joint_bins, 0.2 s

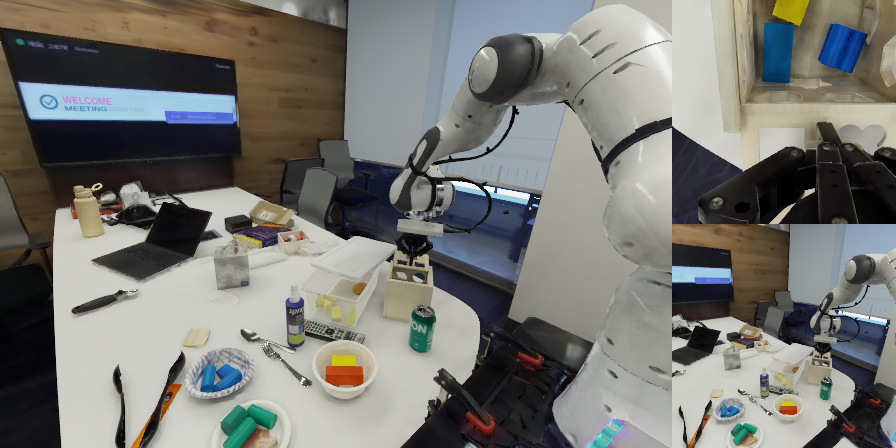R joints -23 44 -5 -105 7 150 22, 568 -306 143, 3 -1 -100, 83 56 2, 0. Camera 43 505 609, 71 -62 -34, -65 -76 3

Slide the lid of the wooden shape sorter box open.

130 117 127 122 127 124 128 115
